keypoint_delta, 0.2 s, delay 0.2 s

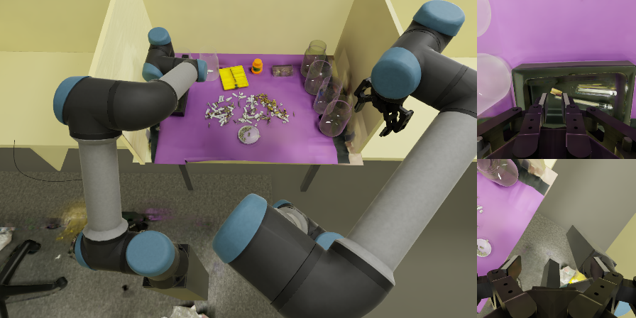R 350 592 448, -1 100 -3, 51 -2 -86, 85. L -279 942 907, 0 99 13, -10 13 -99, 19. Camera 1017, 1 87 49, 100 -1 0

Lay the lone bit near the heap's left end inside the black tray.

R500500500 L500496500501499505501500496
